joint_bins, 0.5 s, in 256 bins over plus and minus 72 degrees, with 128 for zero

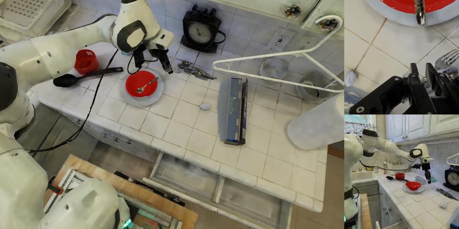R joints 71 77 -77 -102 59 116 34, 636 43 92, 3 -35 -94, 80 57 -19, 18. Camera 166 -173 811, 35 15 -93, 40 -92 0

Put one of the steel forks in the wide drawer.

89 133 135 161 136 123 157 53
